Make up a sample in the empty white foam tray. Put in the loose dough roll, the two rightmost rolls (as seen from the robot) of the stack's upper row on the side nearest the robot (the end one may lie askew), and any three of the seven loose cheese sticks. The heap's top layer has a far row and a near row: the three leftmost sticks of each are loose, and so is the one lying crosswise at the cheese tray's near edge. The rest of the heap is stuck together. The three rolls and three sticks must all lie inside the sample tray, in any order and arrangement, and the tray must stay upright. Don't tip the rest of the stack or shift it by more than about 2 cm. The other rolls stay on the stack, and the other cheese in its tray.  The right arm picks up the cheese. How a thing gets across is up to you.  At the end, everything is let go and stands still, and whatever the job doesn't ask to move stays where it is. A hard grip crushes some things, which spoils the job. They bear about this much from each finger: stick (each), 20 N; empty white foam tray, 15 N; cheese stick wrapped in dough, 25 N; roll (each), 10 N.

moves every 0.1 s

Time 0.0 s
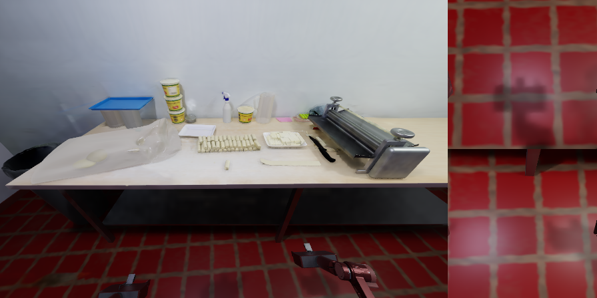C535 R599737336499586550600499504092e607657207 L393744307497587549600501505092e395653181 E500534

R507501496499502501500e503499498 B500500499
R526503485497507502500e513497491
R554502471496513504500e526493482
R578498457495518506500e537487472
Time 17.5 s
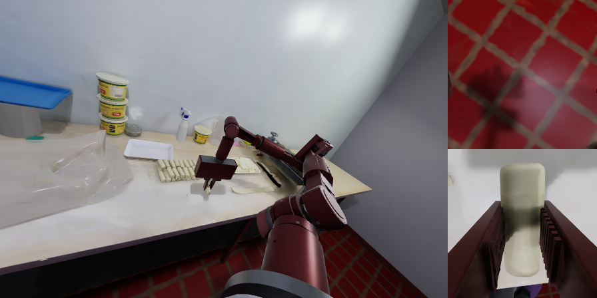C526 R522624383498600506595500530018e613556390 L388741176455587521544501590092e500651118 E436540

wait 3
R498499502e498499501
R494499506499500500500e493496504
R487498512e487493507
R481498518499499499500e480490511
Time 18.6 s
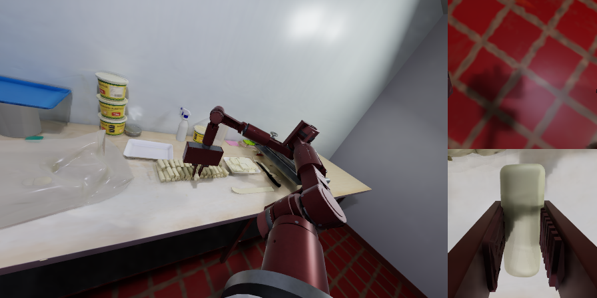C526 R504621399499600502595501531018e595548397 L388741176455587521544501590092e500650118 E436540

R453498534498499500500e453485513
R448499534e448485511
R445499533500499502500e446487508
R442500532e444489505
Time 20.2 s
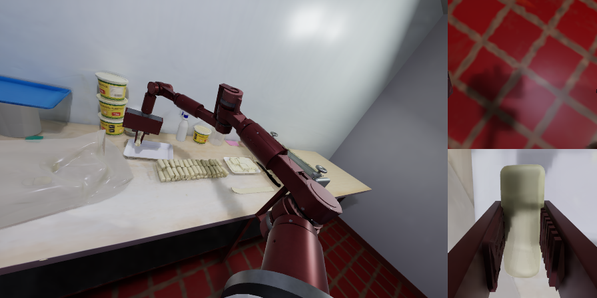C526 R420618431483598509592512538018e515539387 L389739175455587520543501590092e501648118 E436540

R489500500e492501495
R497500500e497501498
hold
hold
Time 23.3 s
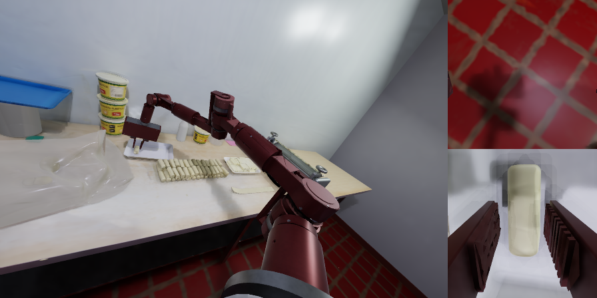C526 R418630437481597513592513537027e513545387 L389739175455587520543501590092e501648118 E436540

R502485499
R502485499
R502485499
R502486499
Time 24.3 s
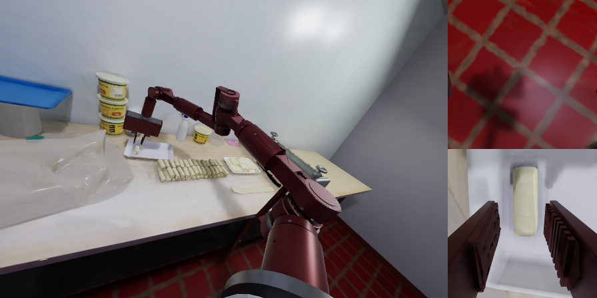C526 R419623436481597513592513537027e516541388 L389739175455587520543501590092e501648118 E436540

R516494510500500498500e510497505
R533488519501499497500e523494511
R549484525501499497500e540490517
R566481530501499497500e554488520
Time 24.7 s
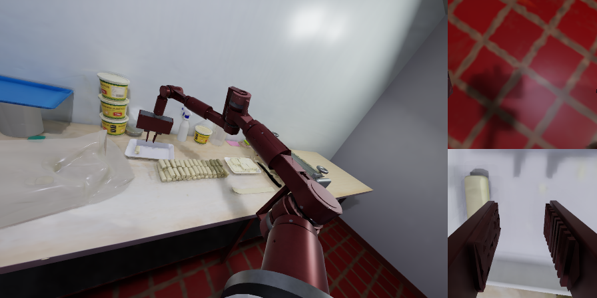C526 R432621444484598513592509538027e524541392 L388741176455587520543501590092e500650118 E436540

R577480530501498496500e564489519
R587480528501498496500e572493516
R595483523501498496500e581498513
R597487515500497497500e584503506
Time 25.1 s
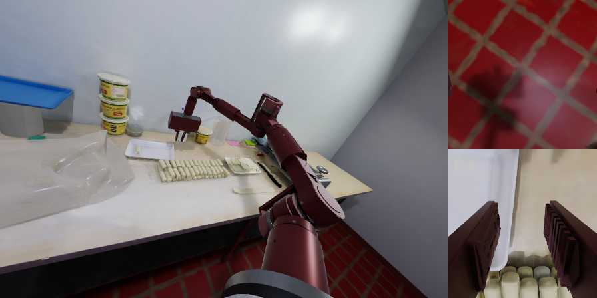C526 R468613456490598515591503542027e554538400 L388741176455587521543501590092e500650118 E436540

R600491507500497498500e588509499
R595497498500498498500e584516492
R591501492499498499500e580523486
R582506485499497499500e573529481
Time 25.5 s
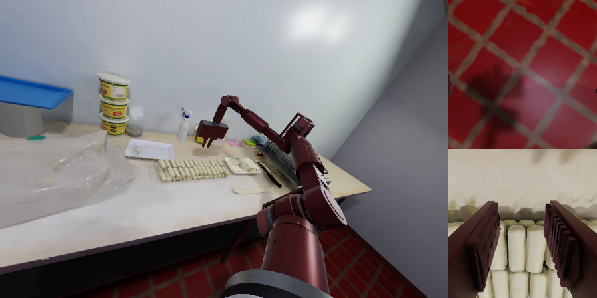C526 R513612456493599514588500547027e593546397 L388741176455587521544501590092e500650118 E436540

R570510480499497500500e563531478
R561513478e555532476
R549512478500498500500e545531476
R540512481e534526479
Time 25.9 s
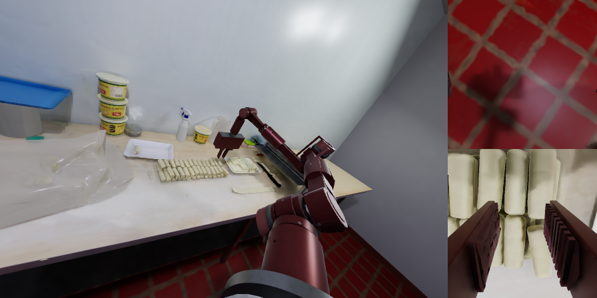C526 R535616449493599513586499551027e614557389 L388741176455587521544501590092e500650118 E436540

R524508484500498501500e523522484
R513505491e513513490
R505502497e505504496
hold
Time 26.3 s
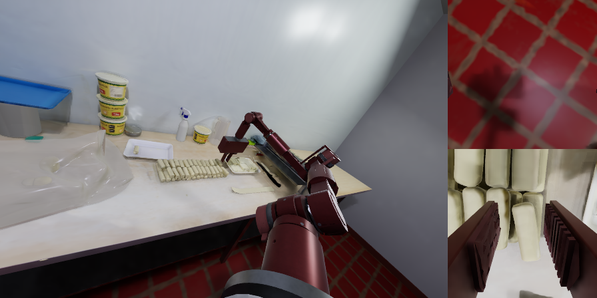C526 R542618445492599513586500552027e621563385 L388741176455587521544501590092e500650118 E436540

hold
hold
hold
R502508495499497500500e505501496
R510523486499490500500e516502486
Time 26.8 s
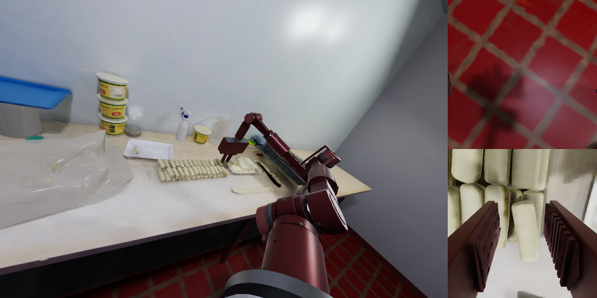C526 R543621443491599513583500556027e622563383 L388741176455587521543501590092e500650118 E436540

R519530481500486500500e525500478
R520523484500489500500e522496480
R511510493500496499500e510497491
R503502499
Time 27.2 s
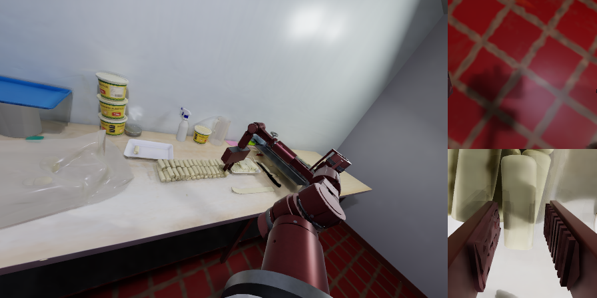C526 R549628439490599511575500566027e629563377 L388741176455587521544501590092e500650118 E436540

hold
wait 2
R500504500
R499507501500501500500
R499510501
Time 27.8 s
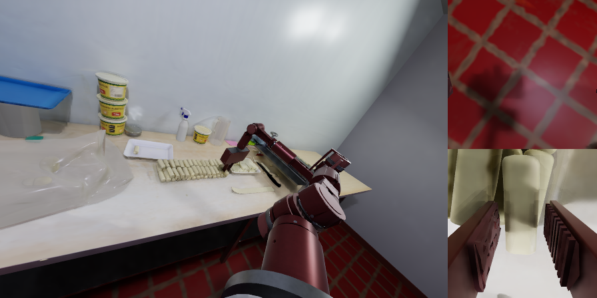C526 R548629439490599512576500565027e629563377 L388741176455587521544501590092e500650118 E436540

R500513500
R500512499
R500507499500500500495
R500501500500500500495
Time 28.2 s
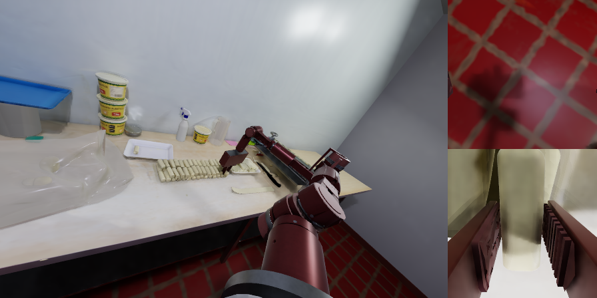C526 R548634439490599512576499566024e629562377 L388741176455587521544501590092e500650118 E436540

R500500500500500500495
R500500500500500501495
R500500501500500501495
R500500500500500500495
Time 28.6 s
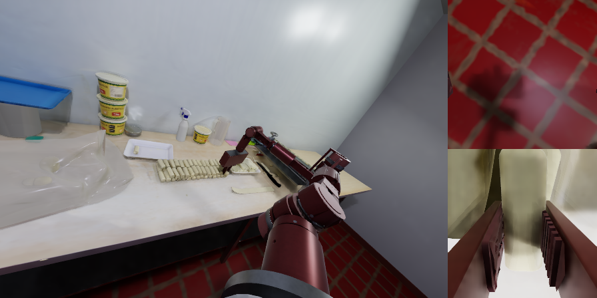C526 R548634439490599512576500565018e629562377 L388741176455587521544501590092e500650118 E436540

R500499500500500500495
hold
hold
hold
R500494500500500500508
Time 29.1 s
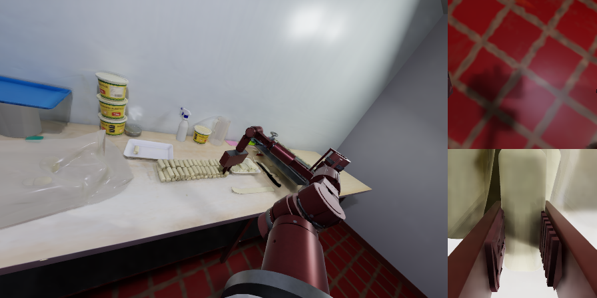C526 R548633439490599512576500565017e629562377 L388741176455587521544501590092e500650118 E436540

R500488500
R500486500
R500486500
R500486500
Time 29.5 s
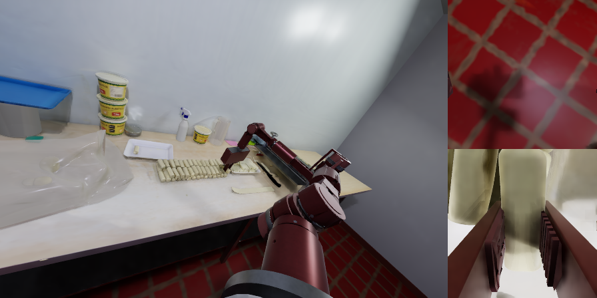C526 R548628439490599511576500565017e629563377 L388741176455587521544501590092e500650118 E436540

R500486500
R500486500
R500486499
R500487500
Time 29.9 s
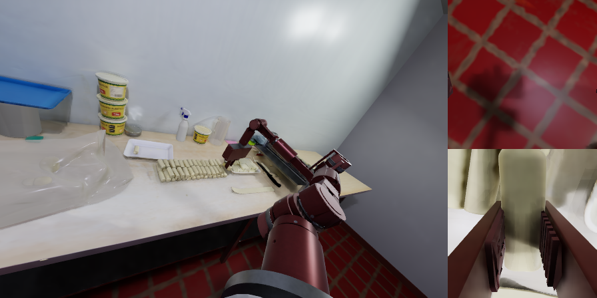C526 R549622438490599511576500565017e629563378 L388741176455587521544501590092e500650118 E436540

R500486500
R500485500
R500486500
R500486500
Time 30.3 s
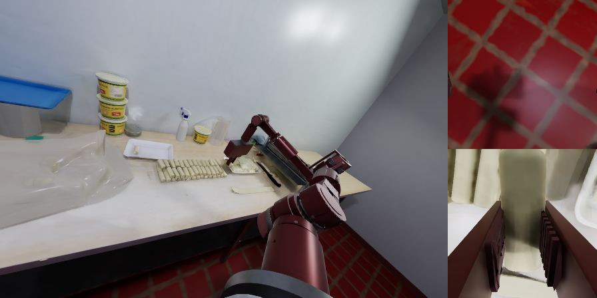C526 R549616438490599511576500565017e628563379 L388741176455587521544501590092e500650118 E436540

R500485500
R500485500
R500486500
R500493500
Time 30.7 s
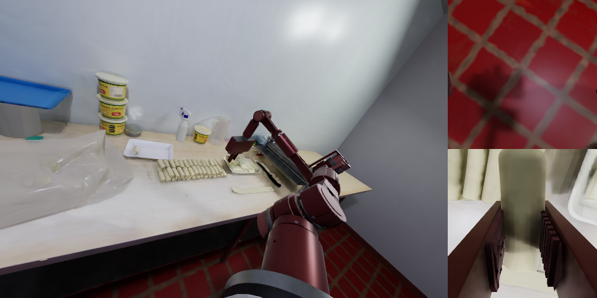C526 R549611438490599511576500565017e627563380 L388741176455587521544501590092e500650118 E436540

hold
hold
hold
R496499501e497498503
R486499506500501500500e490494509
